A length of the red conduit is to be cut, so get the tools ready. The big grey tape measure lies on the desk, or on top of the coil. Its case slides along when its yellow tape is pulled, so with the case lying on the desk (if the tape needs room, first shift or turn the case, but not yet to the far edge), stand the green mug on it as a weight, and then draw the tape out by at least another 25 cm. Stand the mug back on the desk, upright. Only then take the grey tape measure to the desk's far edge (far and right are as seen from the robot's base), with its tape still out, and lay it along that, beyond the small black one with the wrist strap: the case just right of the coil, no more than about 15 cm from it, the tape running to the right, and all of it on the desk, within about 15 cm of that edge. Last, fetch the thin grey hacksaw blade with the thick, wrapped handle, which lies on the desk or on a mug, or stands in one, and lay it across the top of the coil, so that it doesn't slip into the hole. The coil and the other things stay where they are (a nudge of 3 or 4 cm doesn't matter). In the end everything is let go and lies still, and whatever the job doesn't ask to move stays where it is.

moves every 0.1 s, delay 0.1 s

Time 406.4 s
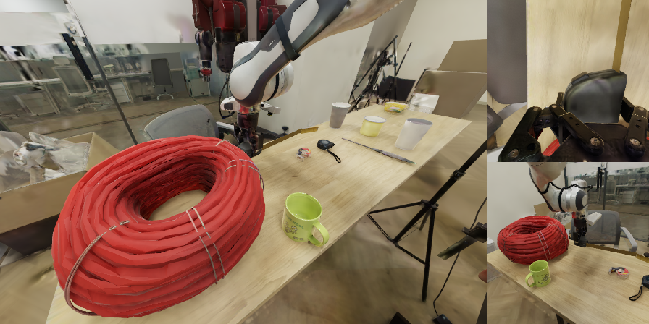C535 R498587387497600503561504421075e573472303

R485532514
R489530510
R492527507502499500490
R493522505
R494519504
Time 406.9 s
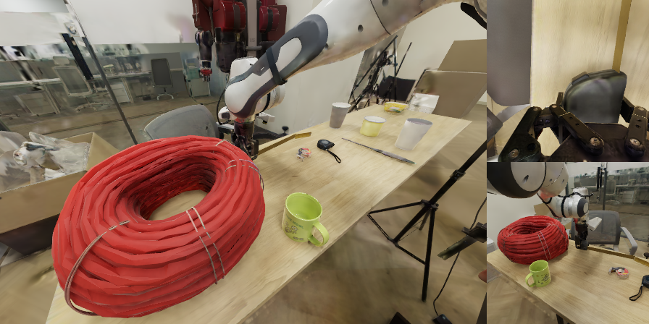C535 R495595390496600503562505422075e571484303

R495517503
R496517503
R496518502
R497517502
R497514502
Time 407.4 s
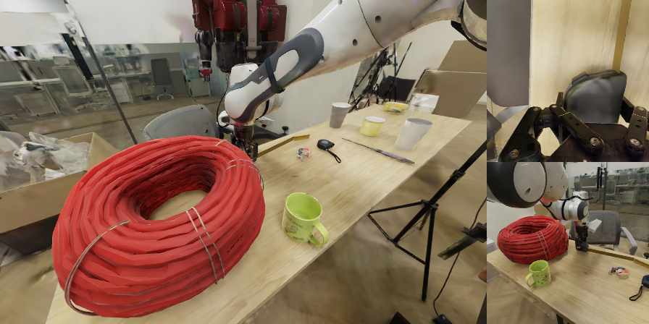C535 R495598390496600503562505422075e570488303

R497511502
R497509501
R497508501
R498509501501500499514
R498509501501500499510
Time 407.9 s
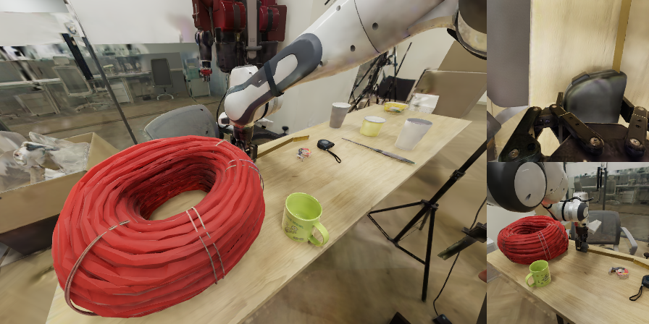C535 R494599390496600503562505422075e570490302

R499507501501500499510
R501505502501500499505
R502504501
R503503500
R503502500
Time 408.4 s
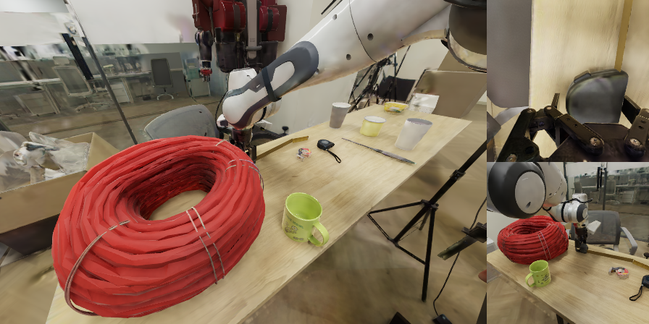C535 R494600391496600504562506422084e569493302

R502501499
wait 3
R502493497
R503487496
R503480496
R503473496
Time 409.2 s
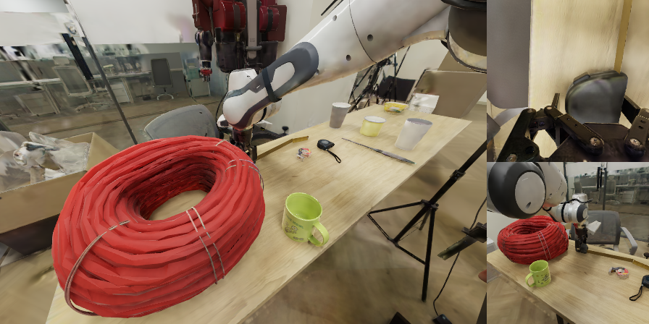C535 R494599391497600504562505422084e569491302

R503468497
R504466497
R504465496
R505464496
R505474494
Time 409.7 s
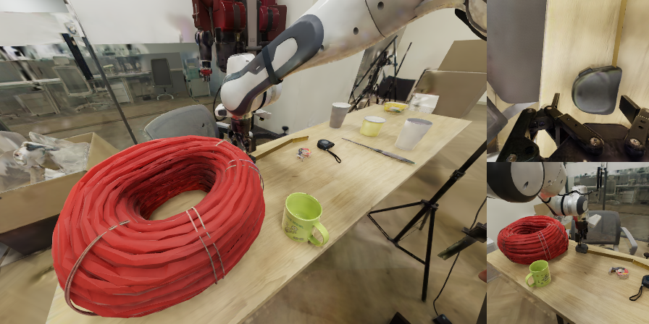C535 R493588392496600506563507423084e569485302

R505483493
R505492491
R505497491
R505498492
R504496493
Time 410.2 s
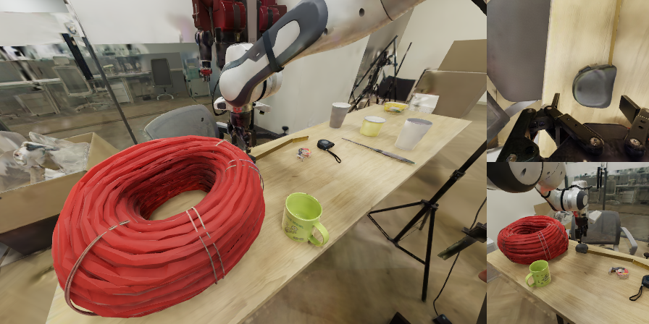C535 R493585392497600505563506423084e570480302

R503496494
R501497494
R500500495
R499502497
R498503499
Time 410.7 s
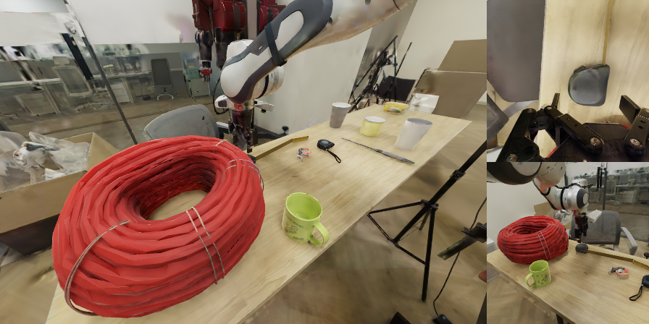C535 R495584390498600504562504422084e570478302

R498502501
R498502502
R498501502
R499500502
R499500502
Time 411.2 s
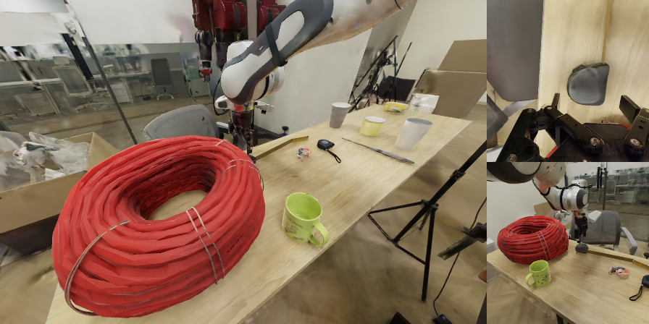C535 R494584390497600504562505422084e572477303

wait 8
R507501505500502500500e503501502
R528502517500509500500e512497507
R562503533499519500500e527490514
R603504548499530500500e545482521
R643505555498541500500e562472525
R615503537498532500500e550473518
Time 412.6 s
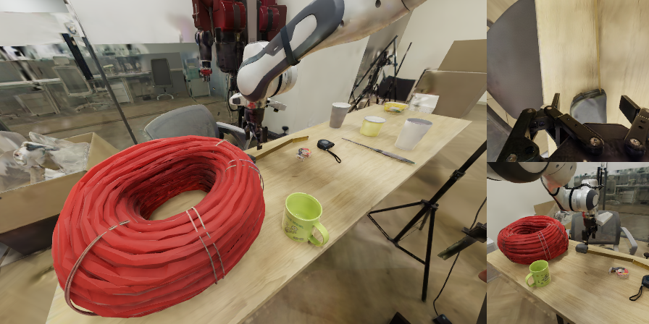C535 R516586404497600505540505409084e580476307

R634500528497537500500e558464514
R651497516497544500500e566457508
R615496504497535499500e549462503
R643496496497541499500e561457499
R660496483497548499500e568454493
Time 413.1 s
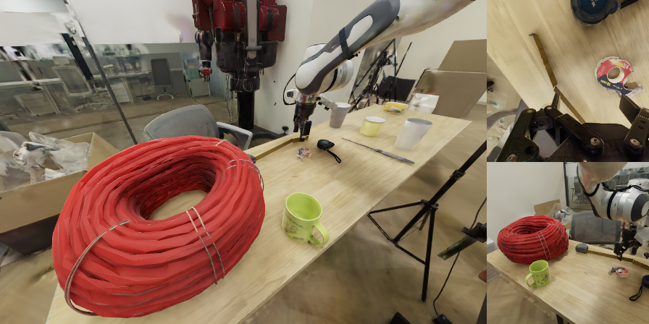C535 R569587419498600504492503400084e604469314

R622496479497537499500e551461491
R637496466497541500500e558458486
R638495454497544500500e558457480
R600495458497534499500e541464482
R603494450497535499500e542464478
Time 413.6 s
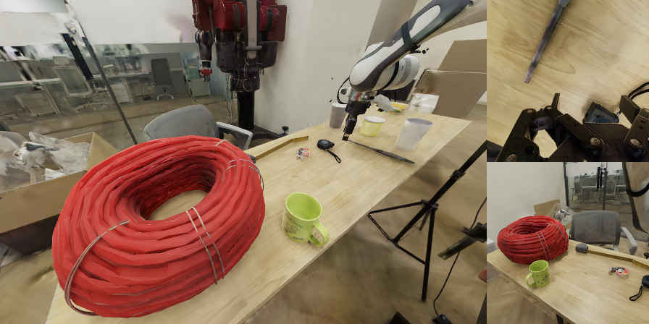C535 R623588414499600502442501419084e626460312

R593494446498534500500e537465476
R583494446498532500500e533467476
R563494453498524499500e524472479
R534493466498515499500e512478485
R509493479499507499500
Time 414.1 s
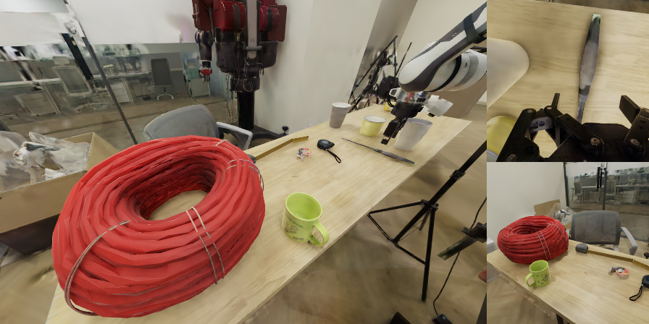C535 R655588401499600500417499444084e639454306

R495494487499503499500
R493495490
R495496491
R498496491
R500496492
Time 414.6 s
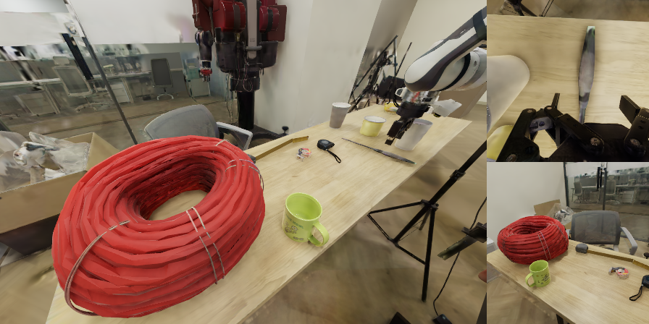C535 R653587399499600500416499446084e640451305

R501496494
R502498496
R503499498
R502501500
R501502501
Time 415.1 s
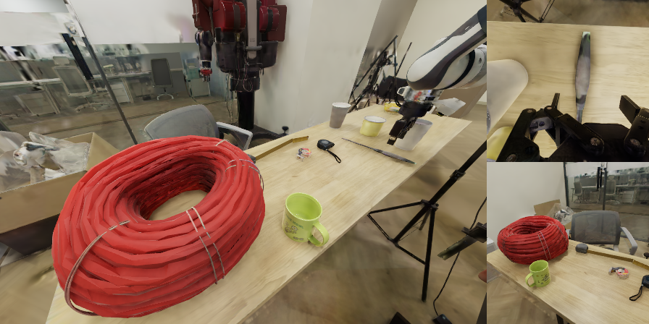C535 R654586397500600500416500446084e639449304

R500502502
R500502502
R500501502
R501501502
R501501502
R501501502
R500501502
R500501502
R502513503500501500468
R503525503500502500468
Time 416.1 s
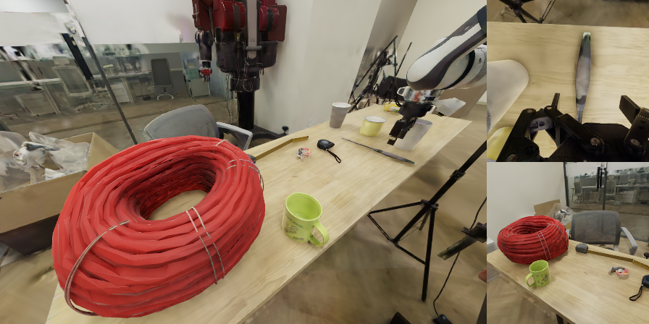C535 R654586397500600500416500446082e639450305

R503534504500502500470
R503539505500502500480
R502537506500501500490
R502534506
R501523507
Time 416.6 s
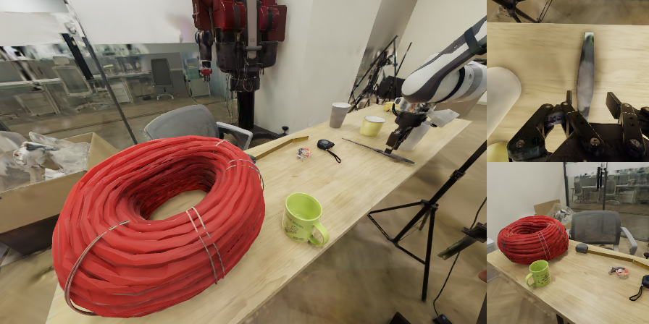C535 R654598396500600499415499448052e640456307

R501513506
R502506506501500499494
R502502505501500499494
R502501504500500499491
R501501503
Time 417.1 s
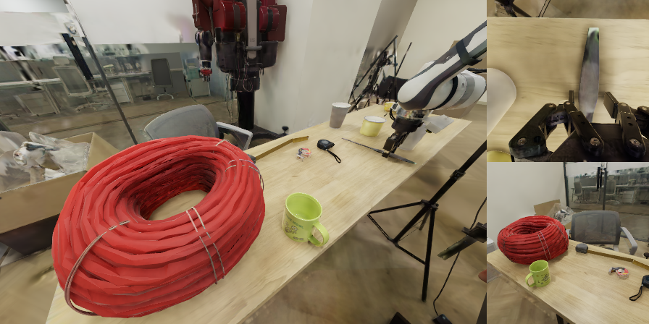C535 R654601397500600500414500448045e640460309

R501501502500500500460
R501502501500500500460
R501502500499500500460
R501501499499499500470
R500501499499499500472
